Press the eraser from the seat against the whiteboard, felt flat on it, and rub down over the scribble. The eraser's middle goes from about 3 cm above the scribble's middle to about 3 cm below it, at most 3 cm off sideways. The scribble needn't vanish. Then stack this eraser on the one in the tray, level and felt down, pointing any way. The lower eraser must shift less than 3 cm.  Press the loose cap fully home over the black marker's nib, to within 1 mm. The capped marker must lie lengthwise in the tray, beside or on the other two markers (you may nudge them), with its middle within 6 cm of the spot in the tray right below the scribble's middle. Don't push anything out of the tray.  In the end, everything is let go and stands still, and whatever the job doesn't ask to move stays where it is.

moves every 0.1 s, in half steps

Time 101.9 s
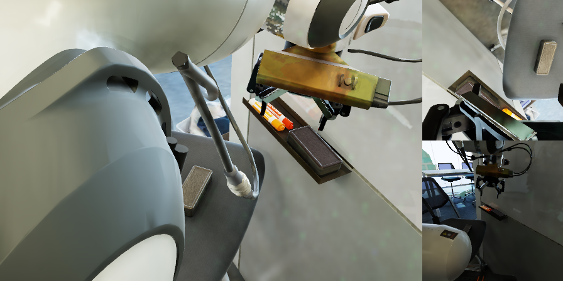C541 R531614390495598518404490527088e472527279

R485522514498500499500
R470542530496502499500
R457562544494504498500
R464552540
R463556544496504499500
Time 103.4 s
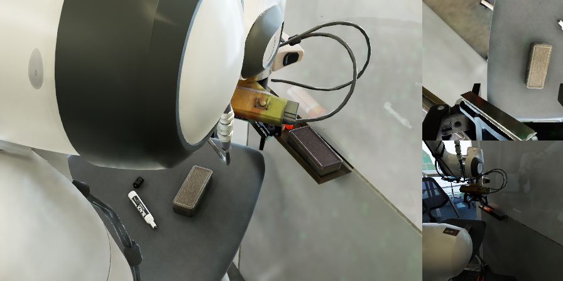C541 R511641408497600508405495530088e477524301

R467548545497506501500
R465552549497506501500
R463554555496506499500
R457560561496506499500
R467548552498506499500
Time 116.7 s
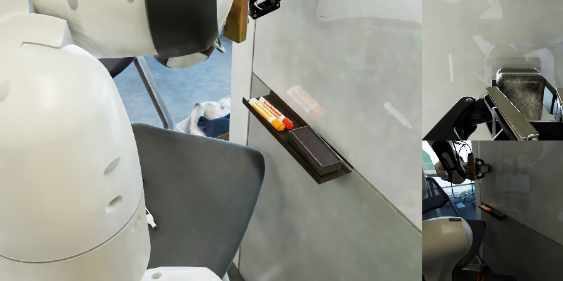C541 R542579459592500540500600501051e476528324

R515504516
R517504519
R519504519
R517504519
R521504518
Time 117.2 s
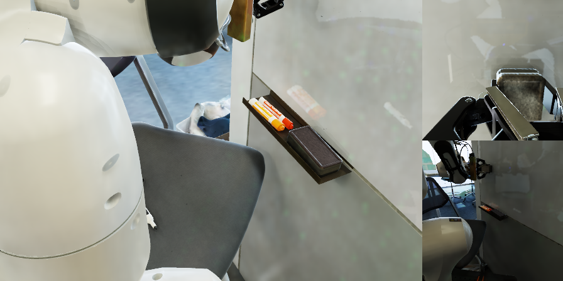C541 R544579460592500540500600501051e476528325

R523504519
R523504519
R521504518
R500500500500500500490
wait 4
R502500501
R504512501
R506526502
R508538503
R510550501
R513558500
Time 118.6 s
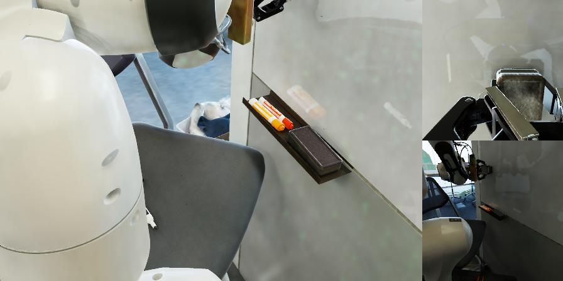C541 R544582460592501540500600499051e476528327

R515562499
R516562497
R518560496
R518558496
R519556494
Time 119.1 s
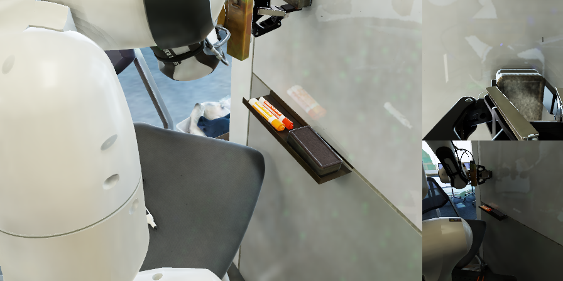C541 R544591461592502540499600498051e475530331

R519554494
R519548494
R523542495
R523530495
R527528497505500498490
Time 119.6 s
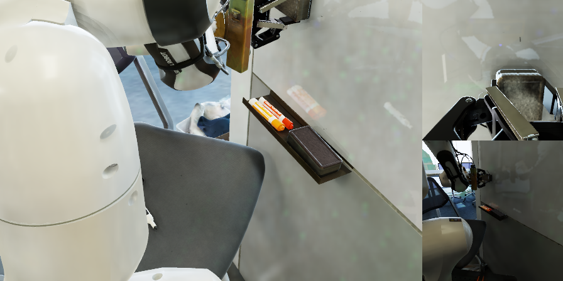C541 R544596461592503540498600498051e475531333

R525528496505500498490
R527532497
R527538497
R529536496
R529530496
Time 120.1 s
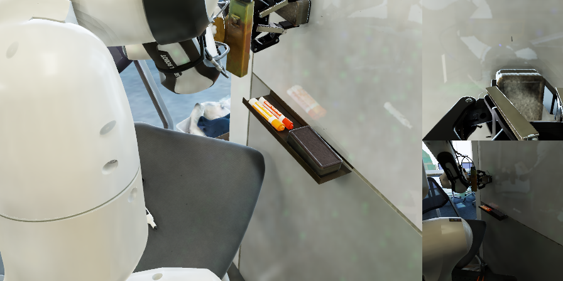C541 R544599461592503540498600499051e474532335

R529524496
R527520495e504506514
R529518496
R500500500500500500490
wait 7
R477502487497504516490
R452504474494506530490
R442508460491508543490
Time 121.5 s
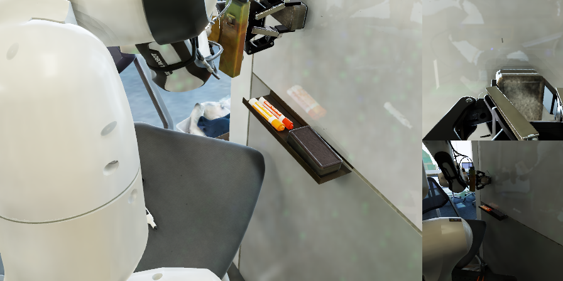C541 R541601459593511536489599497051e474531333

R443510450491508548490
R463520438493508550490
R481536427492506552490
R495550418490506552490
R507560409490506552490
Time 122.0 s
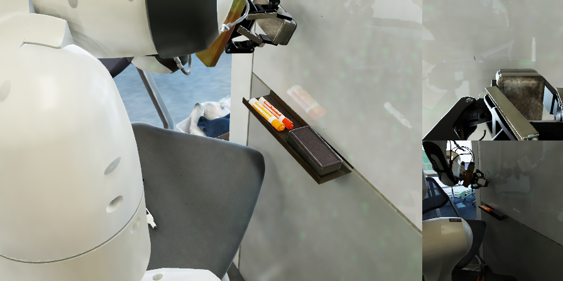C541 R536606450586542528458591494051e476527323

R512562407490508552490
R512564407489508554490
R510564408491508554490
R507562409492508552490
R507562409492508552490
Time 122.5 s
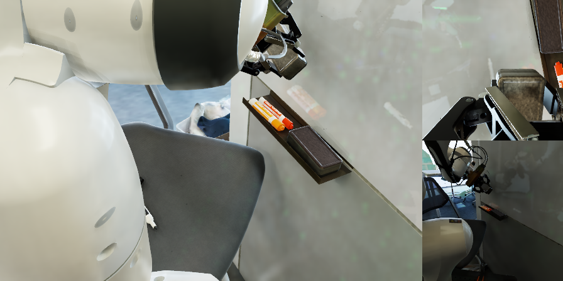C541 R539616435569570518430571493051e480526314

R505564408492508552490
R504564410492508552490
R504564410492508552490
R504566410492508552490
R504566412492508552490
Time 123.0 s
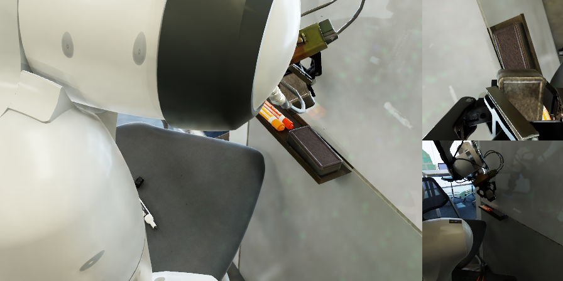C541 R541627421543590508410544496051e484525308

R508572418493508550490
R512576424493508549490
R509562444495506537490
R518566468498504523490
R523568489497502514490
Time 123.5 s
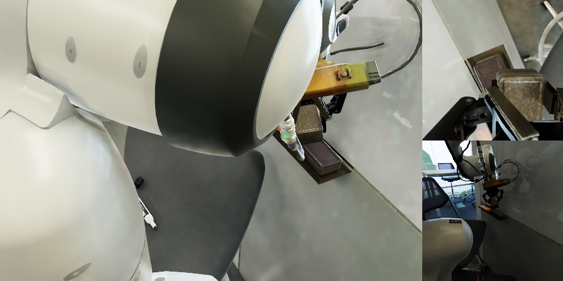C541 R545636410519598505402519499051e486525308

R525572501497500509490
R525566502496500505490
R524558504
R519548507
R517542506
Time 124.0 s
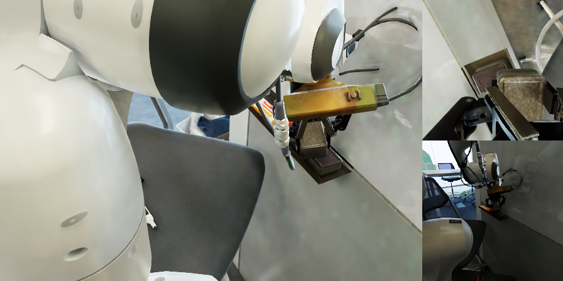C541 R548645411516599504401516499051e486526316

R513536505
R512528502
R509526499
R507526498
R505528498
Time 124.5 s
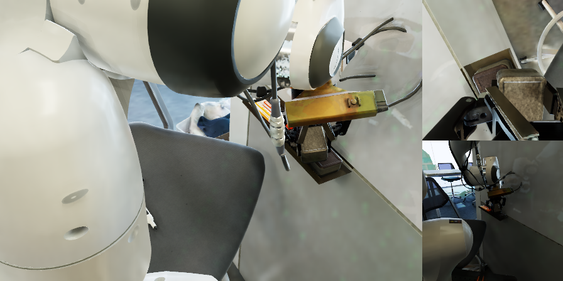C541 R549649412516599504401516499051e486527320

R504528495
R504524495
R503520492
R503516492
R503514492
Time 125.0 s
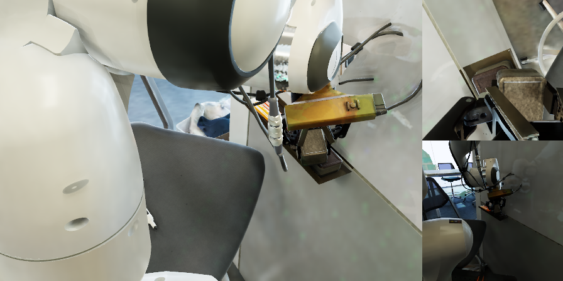C541 R550651412516599504401516499051e485528322

R502512494
R502512494
R500512494
R498510495
R494506498
R494502498
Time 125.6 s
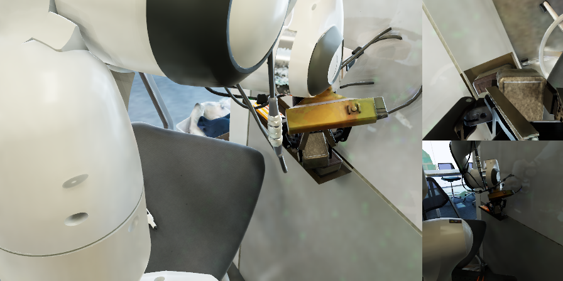C541 R550652411516599503401517499051e485528323

R496500501
hold
hold
hold
R498498499500502500514
R498498499500500500513
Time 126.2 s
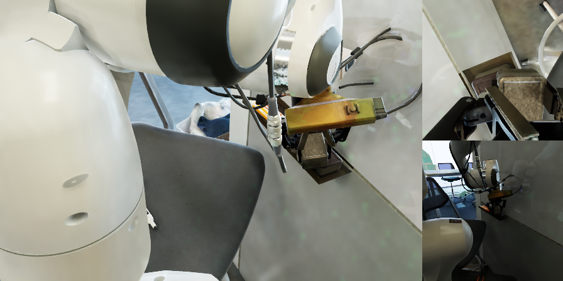C541 R550652411516599503401516499054e485528323

R498498499500500500513
R498498499500502500506
hold
hold
hold
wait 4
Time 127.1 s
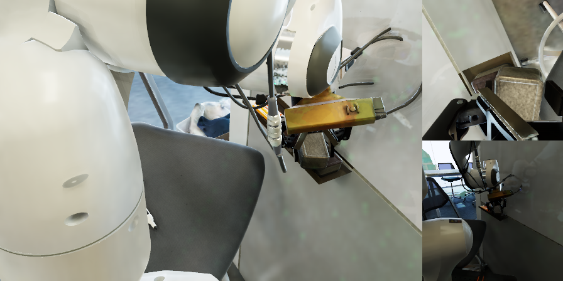C541 R550652411516599503401516499064e485528322

R491468495
R484438490
R457434476496494501500
R434438466493490502500
R416452457490486503500
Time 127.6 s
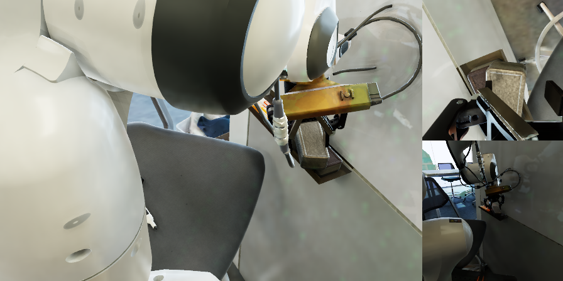C541 R544645410516599503401516497064e486526314

R404480466489484502480
R402500478487484502480
R404516489485484501484
R434516494487488500494
R441522500486488497500
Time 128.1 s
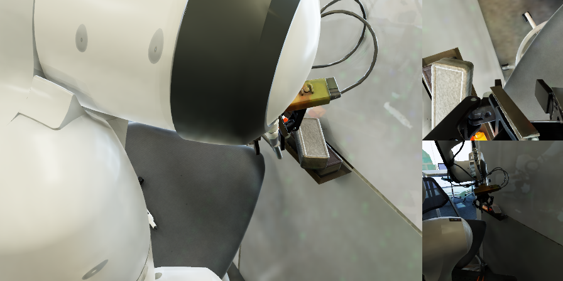C541 R526645408513599500402513487044e486525308

R440526506486488497500
R432532512484488497500
R447530511486492497500
R444534514486492497500
R441536517485490499500
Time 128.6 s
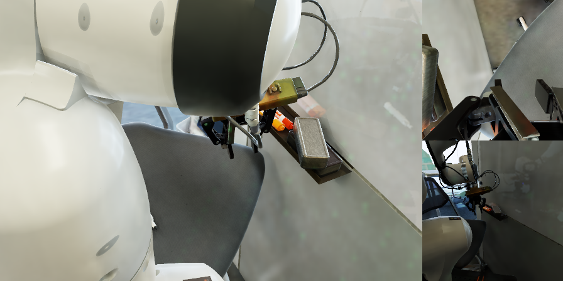C541 R514649410514599496403513479044e484525311

R429540521485488501500
R446532521487492500500
R444532525485490499500
R441534528485490499500
R431538533485488499500
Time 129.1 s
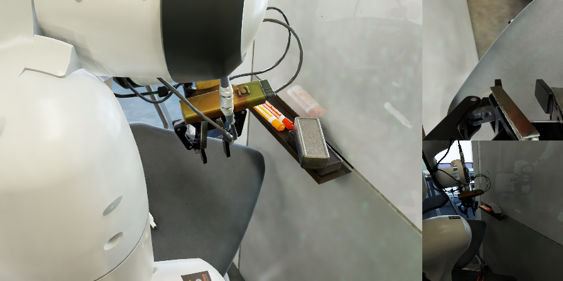C541 R501654413513599492405511472044e480526318

R446530525485490499500
R444534527485490499500
R441534528484488498500
R430538530484486498500
R446532525485488499500
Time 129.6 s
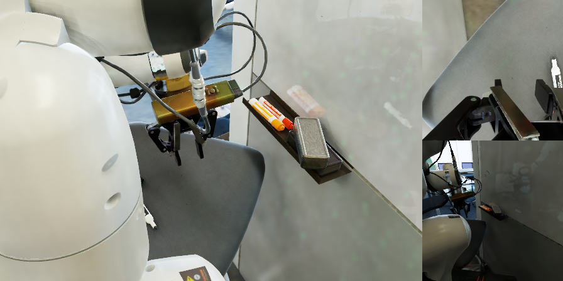C541 R488660417514598489407509465044e475528326

R442536526484488498500
R439538527483488500500
R427540531483486500500
R442534526485486501500
R439538527485486501500
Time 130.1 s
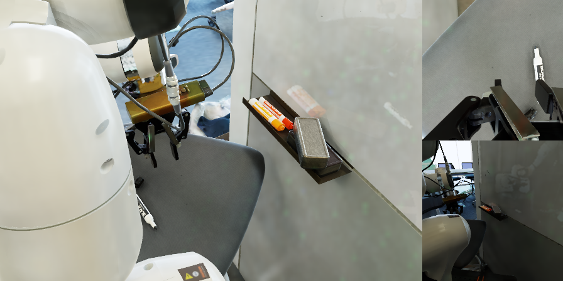C541 R475665421515598485409508459044e469531333

R435540528482484502500
R430542528482484502500
R442538526485486501500
R447538524485486501500
R455534520485488501500
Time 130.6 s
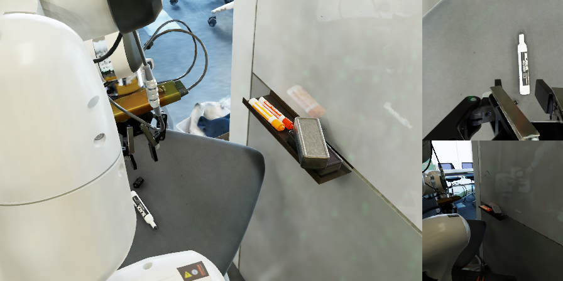C541 R464670424516597481412506452044e463535340

R459530519485490501500
R462528516487490502500
R467526514489490502500
R473524511489492502500
R476520508489492502500
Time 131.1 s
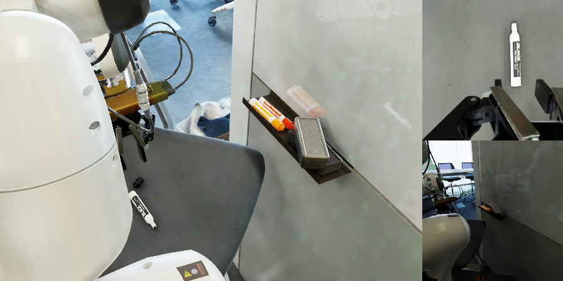C541 R458672427517596480414505449044e460538344

R478520507489494502500
R478520507489494502500
R478520507489492502500
R482518504489494502500
R486516504490494503500
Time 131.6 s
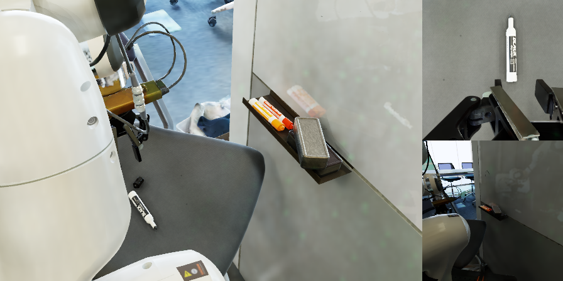C541 R455673428518596478415504448044e459540346

R491514501490496503500
R494514500490496503500
R494512498490496503500
R494514498490496503500
R496512501493496502500
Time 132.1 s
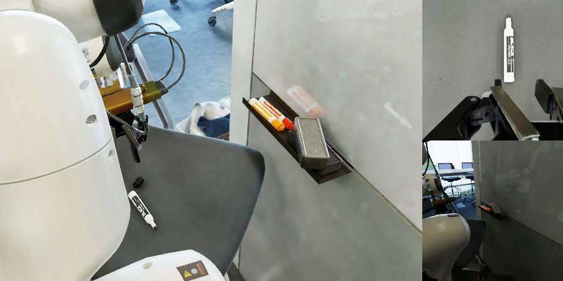C541 R454674427517596476416502447044e458541347

R499510504
R501506503
hold
hold
R503496499
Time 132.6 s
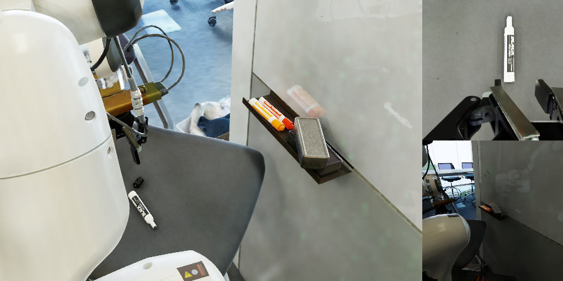C541 R454676428517595475416501446044e457542349

R501496498
R499496497
R499496497
R499496497
R499496497
R499496497
R501496498
R501496498
R501498496
R501498496
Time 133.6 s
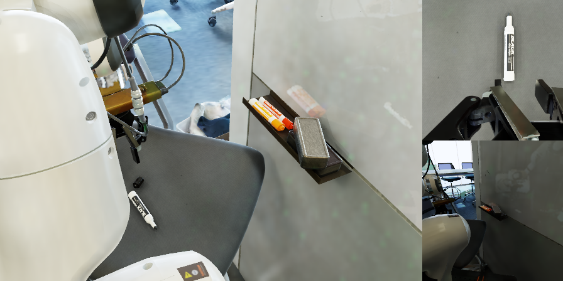C541 R454675428517595475416501446044e458542349

R501500496
R501502496
R501502496
R501502496
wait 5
R512522483491500495500
R523544466481500487500
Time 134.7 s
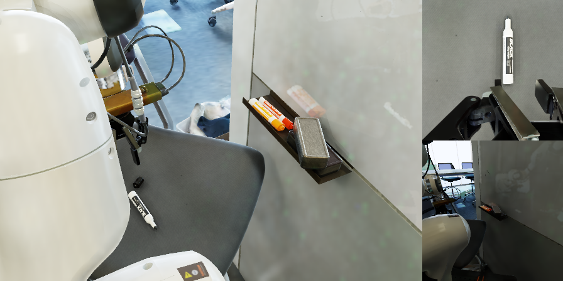C541 R455676426517595473416500446044e458542349

R525548464479500486500
R532562465475500480500
R536570466474500478500
R535566474476500479500
R527566489483500483500
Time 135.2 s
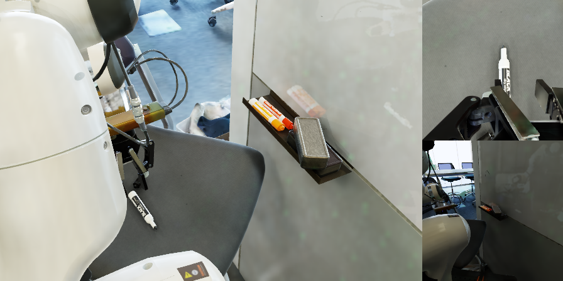C541 R460685416524588459416498446044e455547354

R522562499488500485500
R520556505493500489500
R516548508495500490500
R513540511497500490500
R511532517499498491500
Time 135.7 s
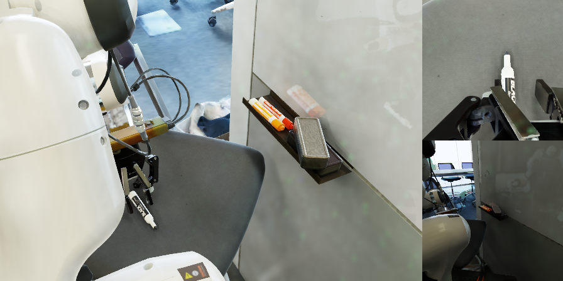C541 R462693413527585454416497447044e453552358

R508530518501498492492
R508530518502498494492
R508532518502500494495
R508536520502500494500
R507536522504500495500
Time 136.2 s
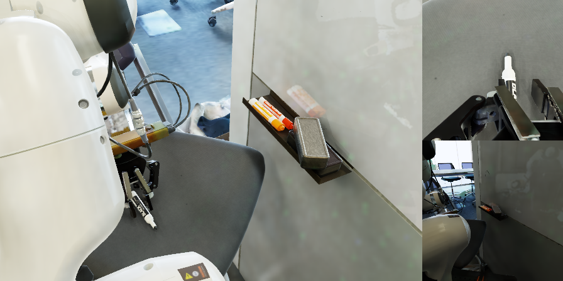C541 R462695411527584453416497446036e453553359

R505532523504500495500
R505528523504498495500
R504522525504498495500
R504520525506498496500
R504520525506500496500
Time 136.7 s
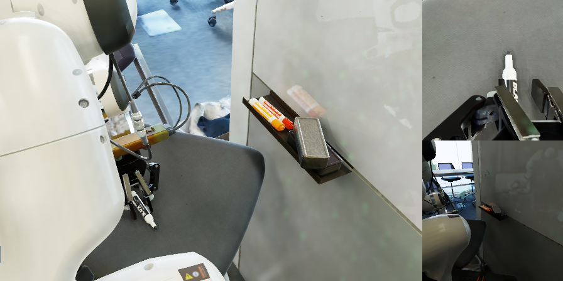C541 R462697412527584453416497446036e453554360

R505520523504500495500
R506518519
R504514514
R501508509
R501502504
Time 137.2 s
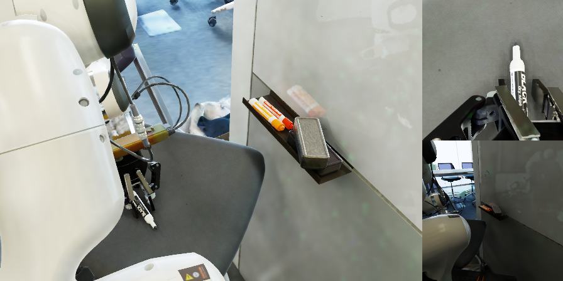C541 R463699414529584454416500446036e452557362

hold
hold
hold
hold
R501502498500500500465
R501502498500500500465
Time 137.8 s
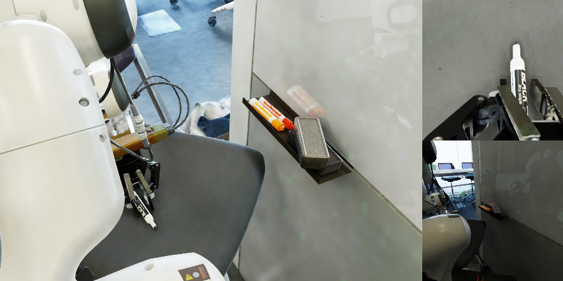C541 R463699415529584454416500446027e452557362

R501502498500500500468
R505502498500500500478
R505500498500500500483
R505500498500500500483
R503500497500500500483
R503500497
R503500497
R503500497
R503500497
R501470496504514499490
R499438496508530501490
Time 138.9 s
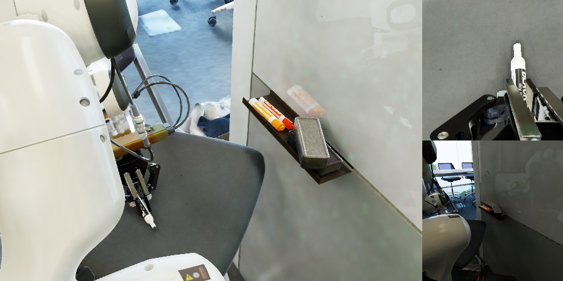C541 R463698415529584454414501449017e453556362

R499416504512542502490
R494398511513550505490
R493406525513554507490
R490422539510556508490
R490446558508554507490
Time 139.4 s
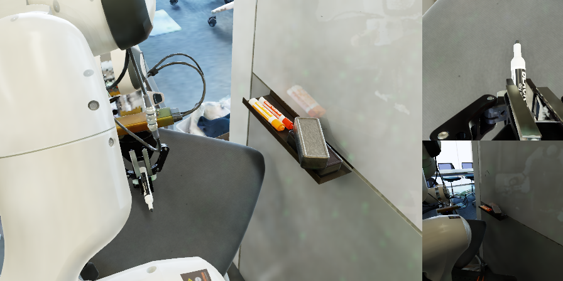C541 R465687423515589458403505476017e459551359

R488464574506554506490
R487476559502540505490
R485486567502538505490
R484492575502540505490
R482492562502532505490
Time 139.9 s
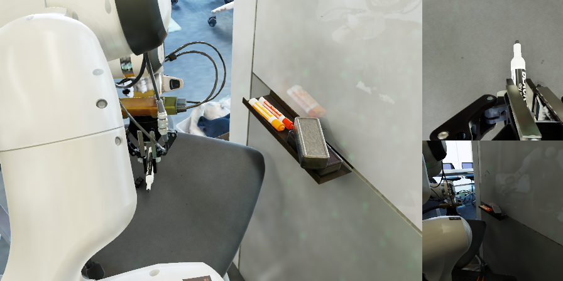C541 R466685436503592462400505503017e462555363

R486490569502536505490
R485488577504540506490
R482484564502532505490
R483488564502532507490
R481490559502530507490
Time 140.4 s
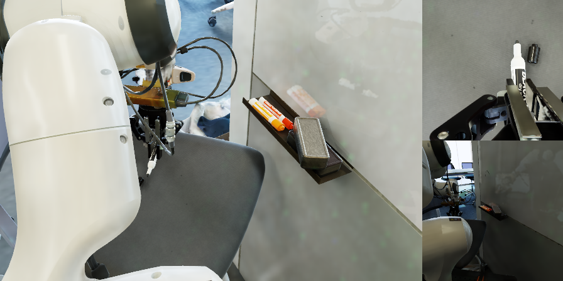C541 R467686448495594467403504525017e464560367

R479492558502530507490
R479490546500524506490
R478500531498516506490
R475506517497510508490
R473508510495506507490
